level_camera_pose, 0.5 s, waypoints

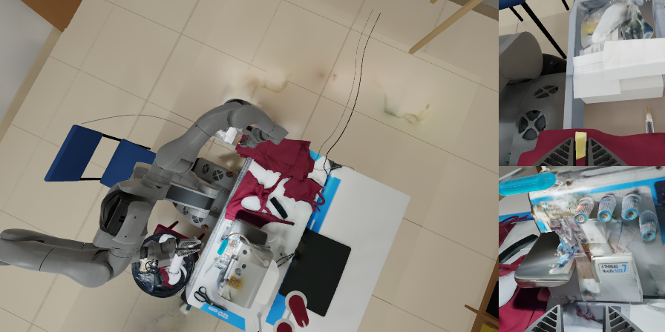R -284 1023 -364, 86 50 -5, -19 24 -95, 33. L -56 1209 229, -55 83 -6, 39 32 86, 8. Camera 1206, 0 100 7, 100 0 0
R429756159586550495481524405033 L486802307445583494539532586008

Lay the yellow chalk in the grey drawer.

R429756159586550495481524405034 L482813310444582493539534586006
